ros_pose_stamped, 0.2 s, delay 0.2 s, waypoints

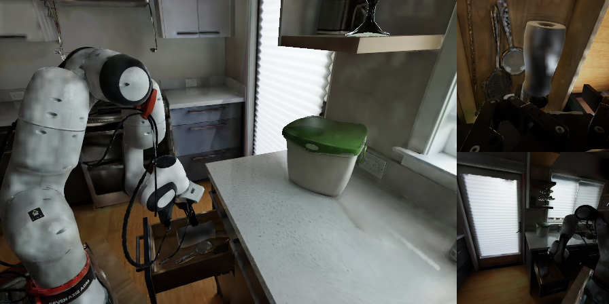R 446 108 -148, 30 12 -95, 29 93 21, 88. Camera 24 -575 550, 61 66 -45, 73 -68 -1
pose: {position: {x: 0.4456, y: 0.1081, z: -0.1484}, orientation: {x: 0.161, y: 0.973, z: 0.087, w: 0.141}}
gripper: {position: 0.0876}

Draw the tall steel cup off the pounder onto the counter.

pose: {position: {x: 0.4499, y: 0.0977, z: -0.1793}, orientation: {x: 0.201, y: 0.964, z: 0.095, w: 0.148}}
